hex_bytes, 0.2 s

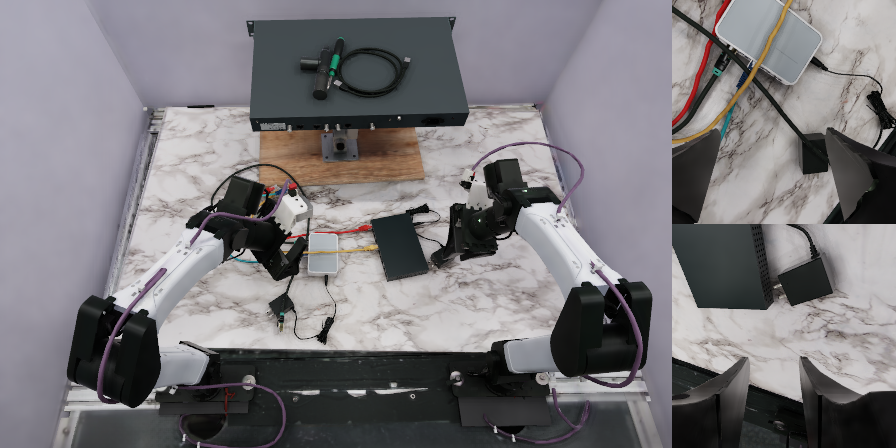R 262 852 407, -33 92 22, 94 32 9, 40. L -109 852 404, 57 77 27, 56 -13 -82, 89. Camera 965, 0 87 49, 100 0 0

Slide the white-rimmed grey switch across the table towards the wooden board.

8008008008008008008D87A87DE7BB8098E4907000
